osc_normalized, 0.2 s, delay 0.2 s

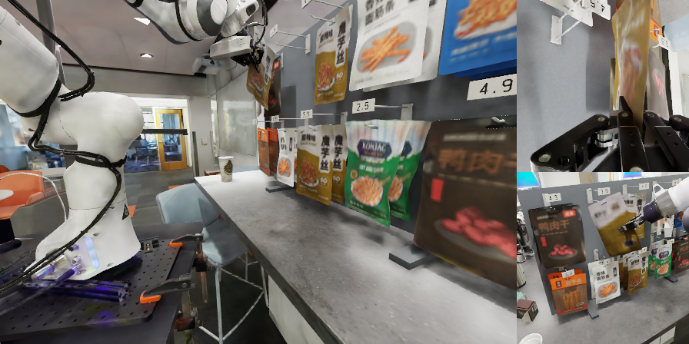R 430 284 519, 49 71 -50, -82 57 0, 7. Camera 316 -531 291, 13 97 -19, 99 -14 -3

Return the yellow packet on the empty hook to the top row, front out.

[-0.020, -0.025, -0.007, -0.040, 0.056, -0.211, 0.84]
